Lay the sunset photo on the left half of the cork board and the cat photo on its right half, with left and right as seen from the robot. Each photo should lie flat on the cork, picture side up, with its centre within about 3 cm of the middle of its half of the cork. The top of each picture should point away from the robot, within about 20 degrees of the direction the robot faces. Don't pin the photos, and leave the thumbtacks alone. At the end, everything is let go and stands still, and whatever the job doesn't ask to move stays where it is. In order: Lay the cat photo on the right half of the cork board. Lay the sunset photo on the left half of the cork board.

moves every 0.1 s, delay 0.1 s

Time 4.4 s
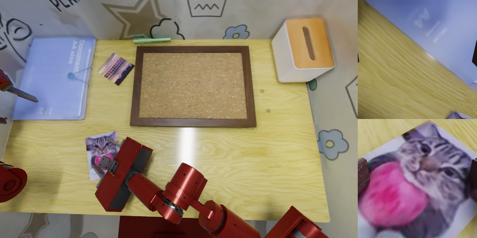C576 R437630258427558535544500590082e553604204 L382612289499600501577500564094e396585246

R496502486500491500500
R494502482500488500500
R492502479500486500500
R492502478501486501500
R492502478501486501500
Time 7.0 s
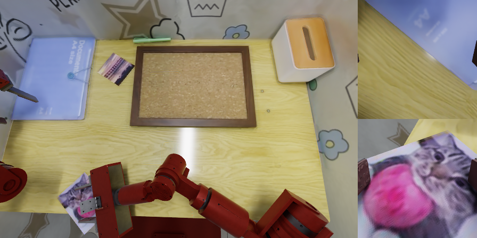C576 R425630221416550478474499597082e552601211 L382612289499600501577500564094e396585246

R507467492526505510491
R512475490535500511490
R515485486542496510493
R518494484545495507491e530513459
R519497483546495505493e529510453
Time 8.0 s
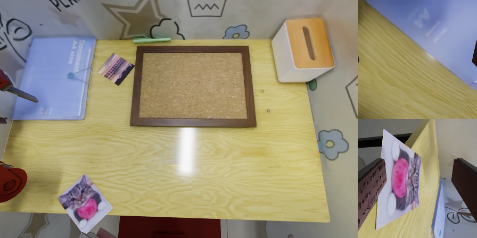C576 R440620206410529531474405515053e576610173 L382612289499600501577500564094e396585246

R502500497
hold
hold
hold
R499509500501501504500
R499518499502501508500
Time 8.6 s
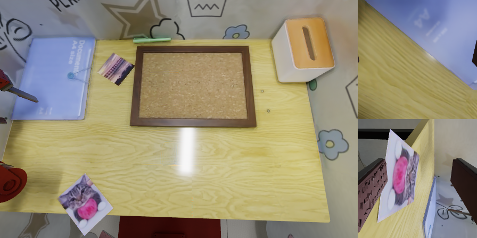C576 R441621204410526535475404509052e577608164 L382612289499600501577500564094e396585246

R499521499504501513489
R498519500506501516489
R492514503506500514484
R485508508504500511487
R481502511502500506491
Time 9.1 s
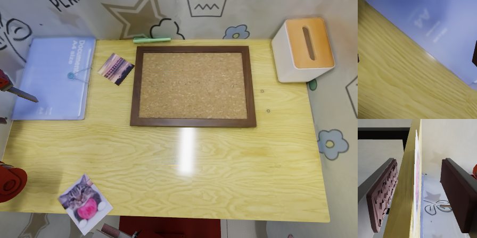C576 R439631205407503537497400502033e575608164 L382612289499600501577500564094e396585246

R481499512501500502494
R489498507500500500471e487499499
R497499502500500500473e495498494
R499500499501500500488
hold
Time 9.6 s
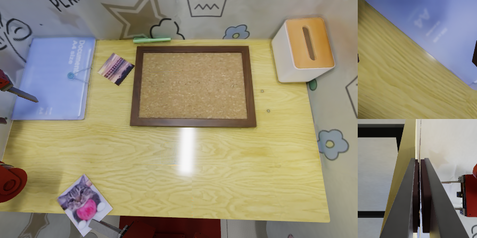C576 R434631209407499537500400500001e568608166 L382612289499600501577500564094e396585246

hold
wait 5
R500491501498503499499
R500482502497506497499
R507469514495510495499
R514460526492514494499
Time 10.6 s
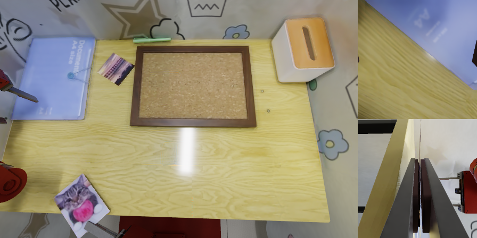C576 R434625211410503543498400503001e567606161 L382612289499600501577500564094e396585246

R525467536492515494499
R533472544492514495500
R537479549492512496499
R538484549493511496499
R541487550493510496500
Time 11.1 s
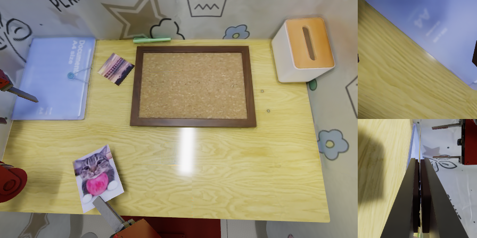C576 R450609232424518562492402519001e567603151 L382612289499600501577500564094e396585246

R541490549494509497499e506510524
R542491550494509498500e507511529
R543492550495509497500
R544494549495509498500
R544495549494509498500
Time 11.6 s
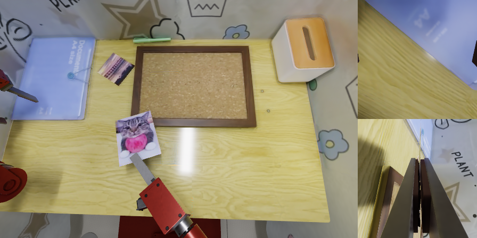C576 R473604258437530571491406532001e569607162 L382612289499600501577500564094e396585246

R545496548494508498500
R545498547494508499500
R546499548494508499499
R546499547494508499500
R547502547494509499500
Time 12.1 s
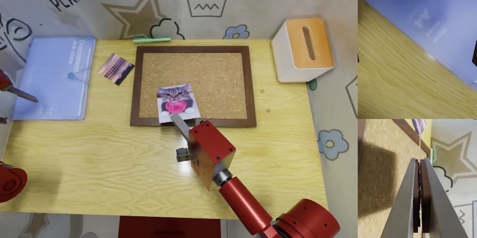C576 R498603283449540576494410544001e572609179 L382612289499600501577500564094e396585246

R548504547494510499500
R544507541493509500500
R542509539493509500499
R533510529497505500499
R524511519
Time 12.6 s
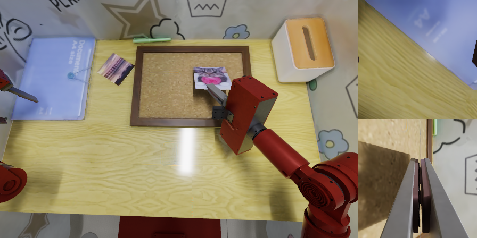C576 R522607305462549578502416554001e576608195 L382612289499600501577500564094e396585246

R516511511
R511509507
R505505503
R501501501
R500500500
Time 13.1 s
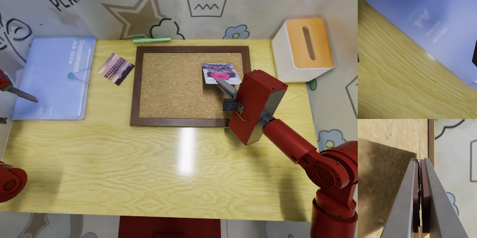C576 R528611309462549578502416554001e581608196 L382612289499600501577500564094e396585246

hold
R500502498500500500540
R500503497500500500540
R500504497499500500540
R500504497500500500540
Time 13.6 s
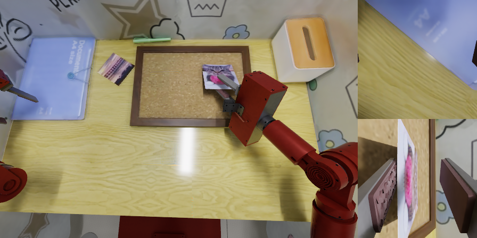C576 R528612308462549578502416554042e582608195 L382612289499600501577500564094e396585246

R500504497500500500540
R500505497500500500526
R500505498500500500509
R500505497
R500505497
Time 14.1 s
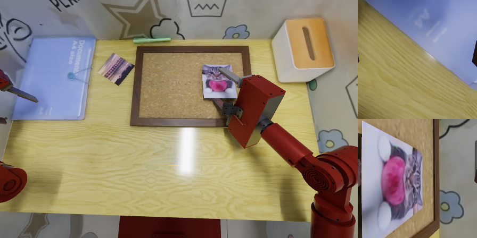C576 R528614307462549578502416554093e582609193 L382612289499600501577500564094e396585246

R500505497
R500502491
R500499485
R500491488
R500484493
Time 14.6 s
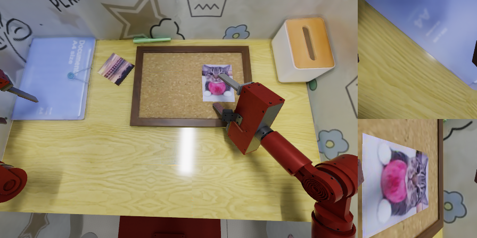C576 R528614303462550578502416554093e582609189 L382612289499600501577500564094e396585246

R500483497
R500485500
R500492501
R500497501
hold
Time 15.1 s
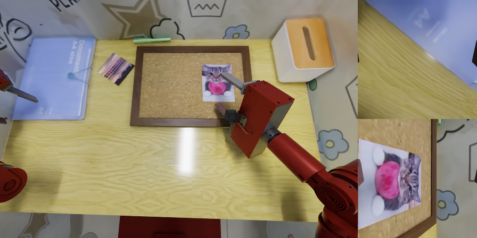C576 R528609301462550578501416555093e581609191 L382612289499600501577500564094e396585246

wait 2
L507500508503509498500
L515499516506518496500
L523499523509525495500
L528499528512531494500
L530499529513533494500
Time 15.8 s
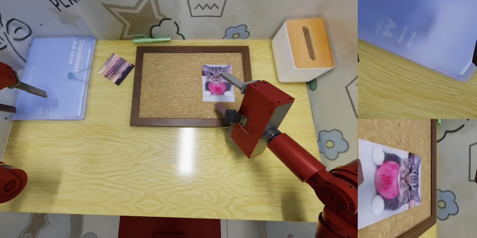C576 R528609301462550578501416555093e581609191 L390611296508599510592489537094e395585246

L529499529513533494500
L529500529513533494500e480503499
L529501528514532493500e477502499
L529502526514532493500
L529502526515531494500
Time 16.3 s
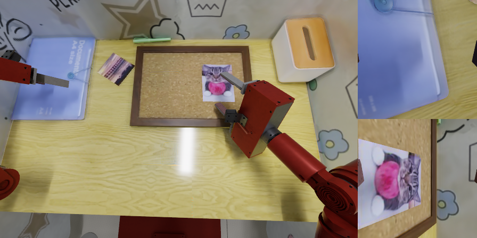C576 R528609301462550578502416555093e581609191 L407611311531592523593476471094e388586246

L529502526516531494500
L529503526515531493500
L529503525516531493500
L528503525516531493500
L527504524516530493500
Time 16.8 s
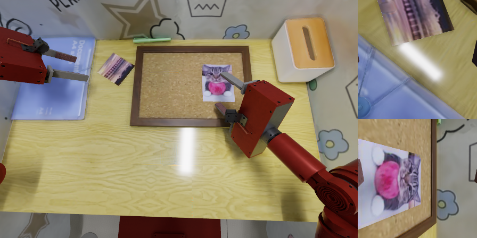C576 R528609301462550578502416555093e581609191 L423614324557580521555483418094e381582249

L527503523516528493500
L521503517512522494500
L516501513509516495500
L508499507505508497500
L502498503
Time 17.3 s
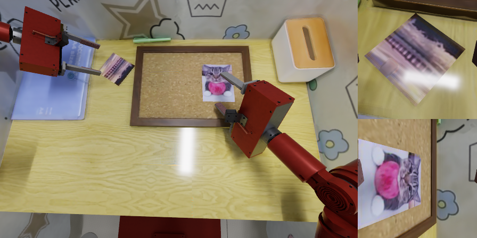C576 R528609301462550578502416555093e581609191 L434616333572569510515499401094e379570258

hold
hold
hold
hold
L508509502500500500478
L516518505500500499478
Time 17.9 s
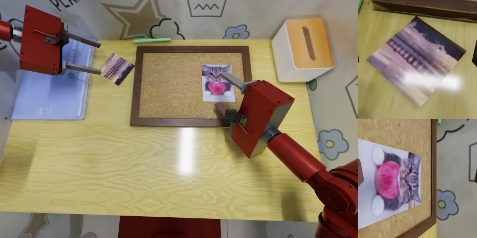C576 R528609301462550578502416555093e581609191 L435617333572568510514500401088e380568259

L519527506500500497491
L520534507501500497500
L512525504
L504512502
L500508501
